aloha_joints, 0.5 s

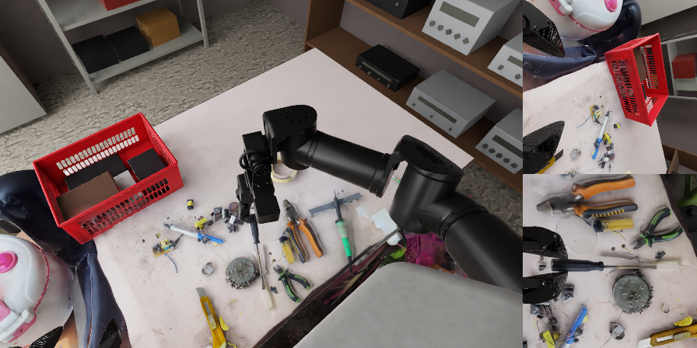R joints -71 -17 74 -53 22 -46 82, 493 -64 66, -9 9 -99, 19 98 7, 20. L joints 20 9 28 -154 -13 75 -54, 372 330 163, 77 -22 -59, -26 -96 2, 92. Camera 147 61 823, 52 -22 -83, -39 -92 0
[0.355, 0.159, 0.486, -2.691, -0.231, 1.302, -0.950, 1.00, -1.237, -0.300, 1.288, -0.922, 0.381, -0.807, 1.439, 0.21]

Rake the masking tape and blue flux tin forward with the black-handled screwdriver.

[0.355, 0.159, 0.486, -2.691, -0.231, 1.302, -0.950, 1.00, -1.239, -0.263, 1.363, -0.827, 0.422, -0.838, 1.328, 0.00]
